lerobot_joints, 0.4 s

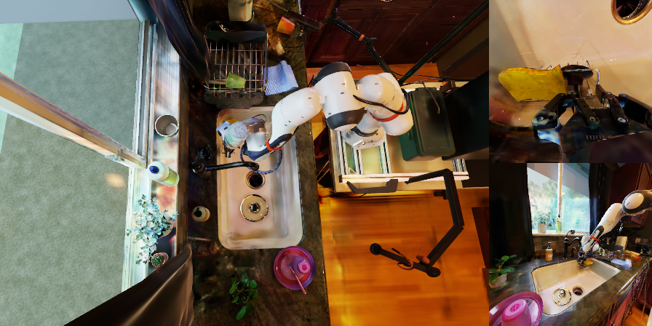R joints 16 42 -8 -110 -1 164 17, 664 75 -57, 21 -6 -98, 12 99 -3, 41. Camera 569 446 1233, 0 -22 -98, -100 0 0
{"j1.pos": 15.6, "j2.pos": 41.9, "j3.pos": -8.5, "j4.pos": -109.8, "j5.pos": -1.5, "j6.pos": 163.7, "j7.pos": 16.5, "grip.pos": 45}

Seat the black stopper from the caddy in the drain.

{"j1.pos": 13.7, "j2.pos": 41.0, "j3.pos": -6.7, "j4.pos": -111.6, "j5.pos": 0.5, "j6.pos": 164.2, "j7.pos": 14.5, "grip.pos": 45}
